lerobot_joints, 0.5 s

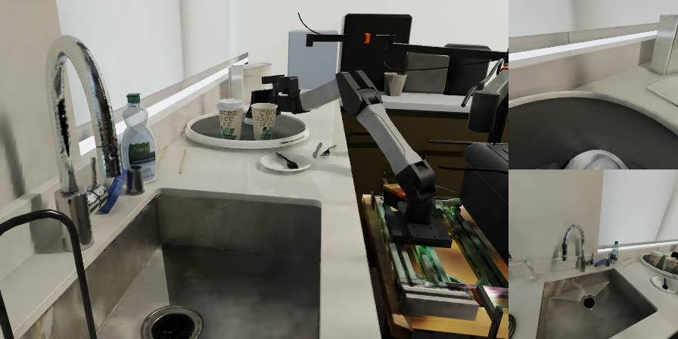R joints -45 140 114 18 -7 -1, 509 -485 58, 77 -62 -14, -62 -78 0, 74. Camera 280 972 403, 15 -92 -36, -99 -16 1
{"j1.pos": -45.1, "j2.pos": 140.3, "j3.pos": 114.2, "j4.pos": 18.1, "j5.pos": -6.5, "j6.pos": -0.8, "grip.pos": 100}

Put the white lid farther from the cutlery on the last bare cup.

{"j1.pos": -45.1, "j2.pos": 142.0, "j3.pos": 111.8, "j4.pos": 22.7, "j5.pos": -6.7, "j6.pos": -0.6, "grip.pos": 100}
